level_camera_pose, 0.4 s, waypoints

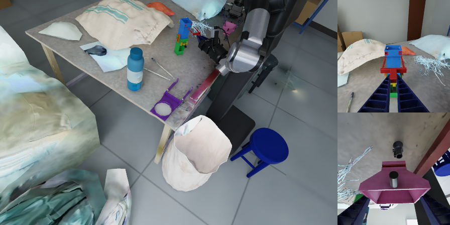R 613 736 1404, -18 88 -44, 92 -1 -39, 92. L 292 629 1029, -49 1 87, 87 0 49, 14. Camera 868, 14 81 57, 99 -17 0
R653684601482588456592499461092 L573657507451501587587500549014

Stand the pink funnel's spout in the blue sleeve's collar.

R623668581469588465579504438051 L573657507451501587587500549000
